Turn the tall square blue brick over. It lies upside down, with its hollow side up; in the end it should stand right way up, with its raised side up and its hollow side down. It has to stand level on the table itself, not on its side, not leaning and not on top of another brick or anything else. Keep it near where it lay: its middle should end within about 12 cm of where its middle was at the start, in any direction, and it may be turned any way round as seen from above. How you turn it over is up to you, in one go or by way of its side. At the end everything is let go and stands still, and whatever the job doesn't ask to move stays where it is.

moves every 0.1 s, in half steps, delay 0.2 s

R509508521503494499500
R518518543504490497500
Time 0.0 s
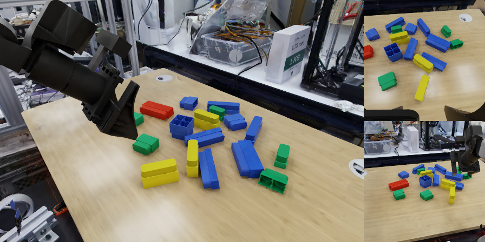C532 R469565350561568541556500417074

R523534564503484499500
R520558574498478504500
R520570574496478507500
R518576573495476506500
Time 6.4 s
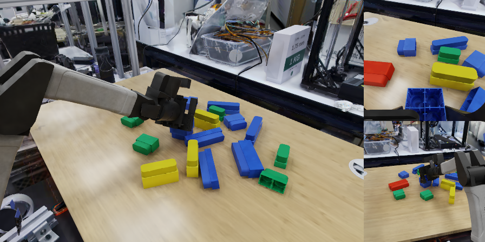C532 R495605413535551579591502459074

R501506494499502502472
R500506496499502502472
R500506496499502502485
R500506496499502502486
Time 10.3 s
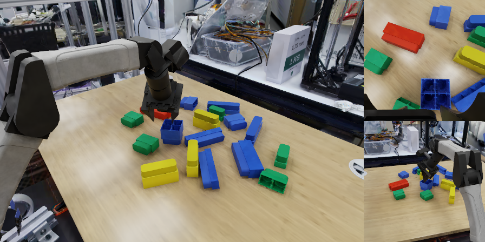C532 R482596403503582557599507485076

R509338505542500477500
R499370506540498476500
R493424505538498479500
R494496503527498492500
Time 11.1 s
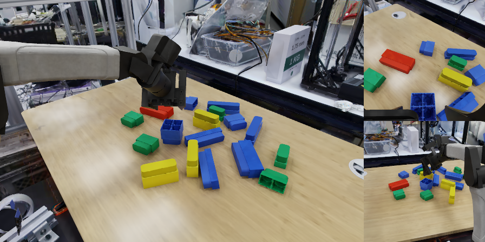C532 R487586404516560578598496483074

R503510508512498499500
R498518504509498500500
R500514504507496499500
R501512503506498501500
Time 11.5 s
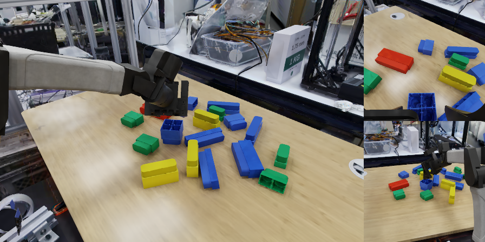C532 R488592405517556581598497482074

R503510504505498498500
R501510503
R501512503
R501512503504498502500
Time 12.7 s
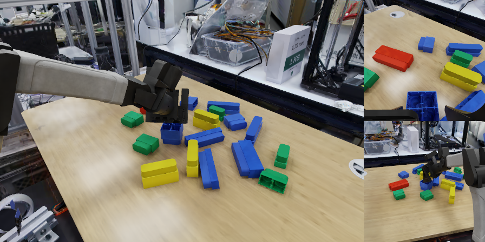C532 R488596405517555582598497482074

hold
hold
hold
hold
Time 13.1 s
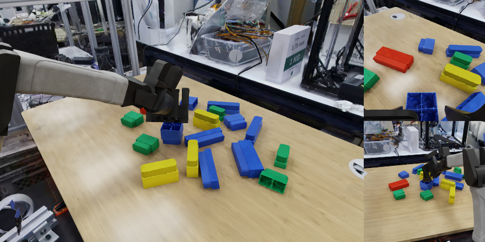C532 R488596406516553583598497483074

hold
R496504503
R491506504499498502500
R487508507
R486506509
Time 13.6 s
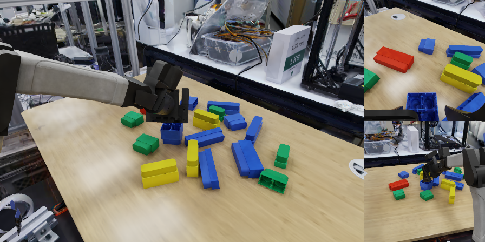C532 R488596406516553583598497483074

R490510506497498501500
R493514505496498503500
R493516505
R493512505
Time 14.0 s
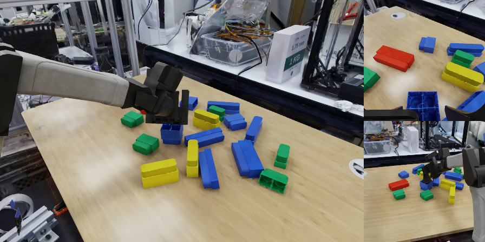C532 R488598405516554583598498483074

R493510505497498501500
R495512506
R495516506496498503500
R495516506
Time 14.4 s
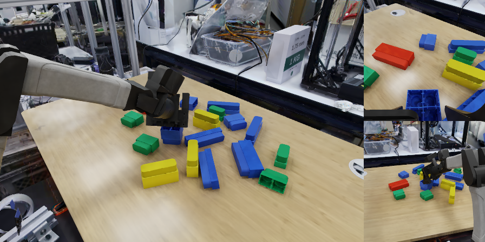C532 R488600405515555582598500483074

R495514504
R498510504497498501500
R500510500
R503512499497500501500
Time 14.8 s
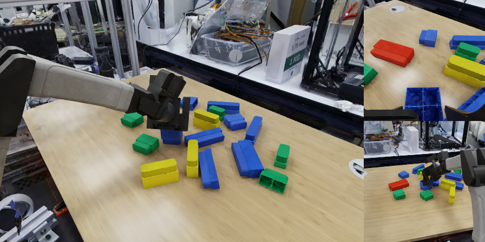C532 R488603405514557581598501483074

R501506503
R501508503
R501510503497498501500
R501512503
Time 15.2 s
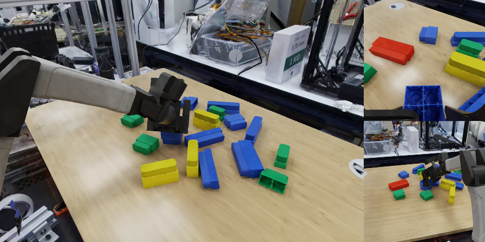C532 R487605405513558581598502483074

R501512503
R501508503497500501500
hold
R501498503
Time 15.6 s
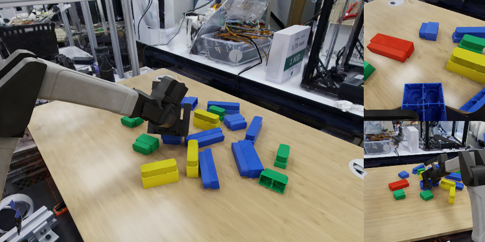C532 R487609405512559580598504483074

R503494504
R503494504
R503494504501498498471
R503494504501498498471
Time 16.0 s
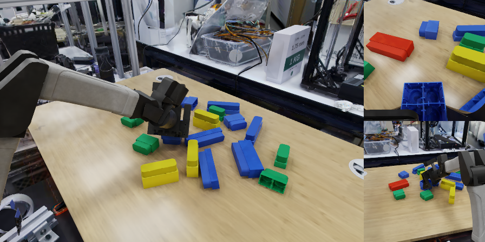C532 R487609405512559580598504483074

R503492504501500498484
R503492504501500498485
R503492504501500498486
R503492504501500498486
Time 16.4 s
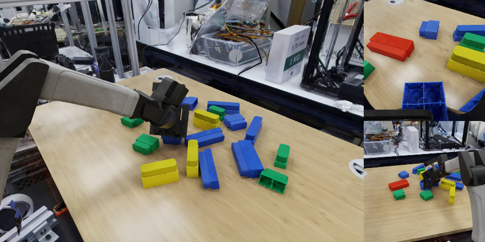C532 R487609405511559580598504483061

R503492504
R503492504
R503494504
R503494504
R505494503
R504494502
R504496502
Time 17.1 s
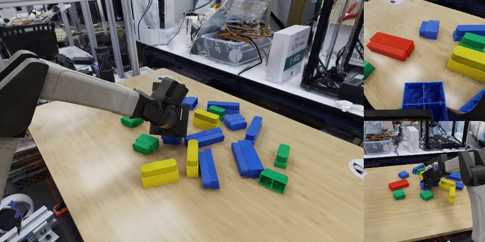C532 R487609405511560580598504483061

hold
hold
R506476505498498495490
R511452510497494492490
R512436504489488490490
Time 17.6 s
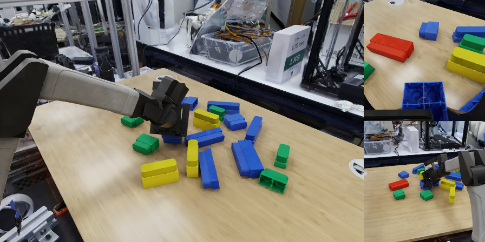C532 R487608405511560580598504483061

R507432495482482491490
R497444480473474491490
R492454469467470490490
R483464455466468487490
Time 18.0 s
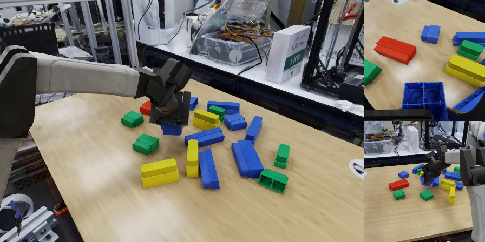C532 R487598404506567574599504487061

R481466450465466484490
R474474446464464483490
R474480450465464482490
R468484449463464481490
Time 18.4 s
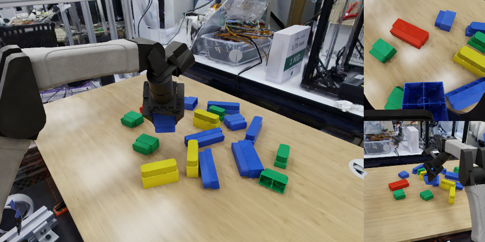C532 R482591394496581559600505501061

R462484447463464481490
R459488445462466478490
R457486444463466476490
R448486439461466475490
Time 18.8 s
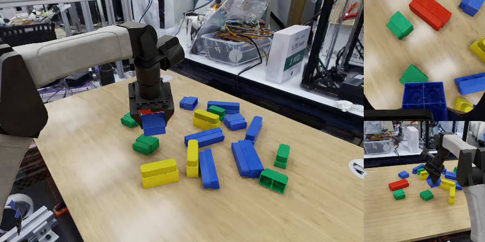C532 R475589385491592539598502518061

R443488436460466477490
R443492441460468477490
R443496441460470477490
R441500444459470474490
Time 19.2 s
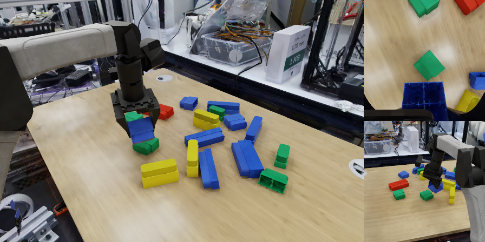C532 R466590379494598518594500535061

R440500446462470473490
R441502453464470470490
R443504459467472469490
R440506460467472469490
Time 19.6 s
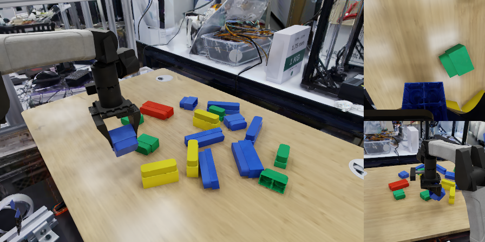C532 R455592372502600496586500551061

R439506461467476467490
R443510466468476465490
R451514472469478464490
R474506477480486474490
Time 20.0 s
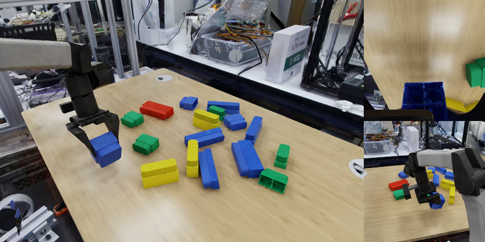C532 R444596368517596478575501566061

R486510479482490475490
R491520479479490475490
R491522477481492481490
R493530483482492486490
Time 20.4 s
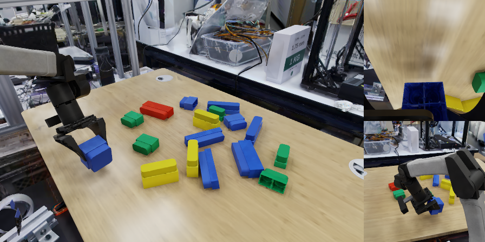C532 R438598367533590470568500574061

R499528484488496489490
R500530482487496491490
R497528480488496494490
R496526482491498495490
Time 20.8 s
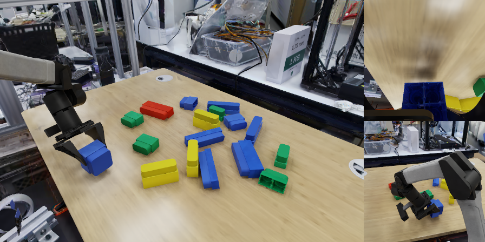C532 R438602367540585467564499577061

R496524482493498496490
R493524483493498496490
R494526481492498498490
R493522483492500498490
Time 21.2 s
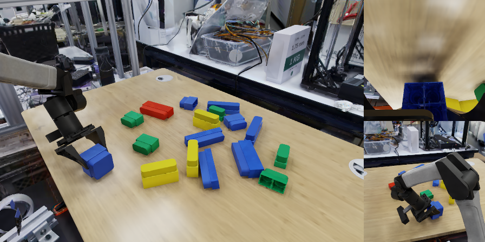C532 R438605367542584466563499577060

R494516481492500498490
R494512481494500499490
R496510482494500499490
R495508484494500499490
